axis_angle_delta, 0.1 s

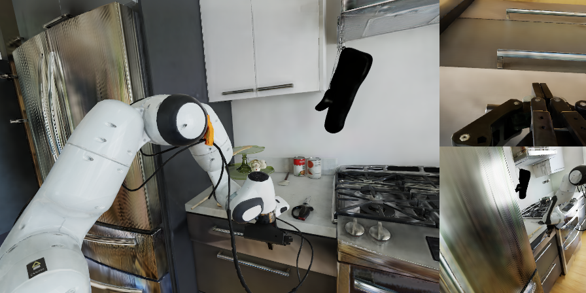R 629 -200 -95, 32 0 -95, -2 100 -1, 0. Camera -137 -413 454, 87 46 -17, 45 -89 -9

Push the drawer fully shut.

position: 2.3 0.1 0.2; rotation: 0.55 -0.63 -0.54 1.8; gripper: 0.0
